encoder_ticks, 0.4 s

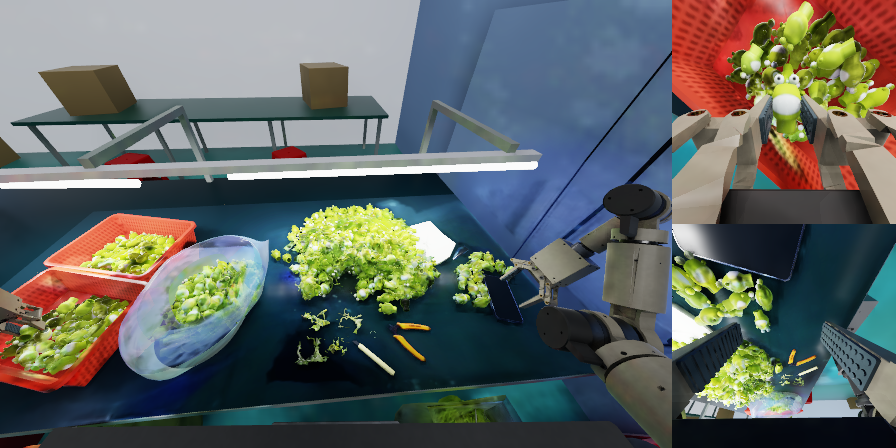R joints 164 -78 95 67 32 -136 -80, 450 -495 131, -1 38 -93, -100 -2 0, 76. L joints -100 -39 76 -108 -40 110 -31, 370 778 116, 13 23 -96, 52 -84 -13, 26. Base. Head 0 41. Camera 121 0 679, 75 -1 -66, -1 -100 0
3909,1158,3126,2815,2412,495,1135,76,906,1608,2910,818,1591,3300,1695,26,0,0,2048,2048,2517

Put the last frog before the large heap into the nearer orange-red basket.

3909,1158,3126,2815,2412,495,1135,76,963,1576,2892,837,1626,3242,1719,20,0,0,2049,2048,2518
